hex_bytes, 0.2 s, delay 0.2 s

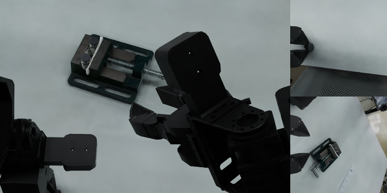R 10 545 281, -42 71 57, 81 0 59, 38. L -177 754 205, 1 100 0, -2 0 -100, 11. Camera 772, 0 88 47, 100 0 0

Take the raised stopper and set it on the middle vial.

800800800800800800A498B379975286E975751FFF
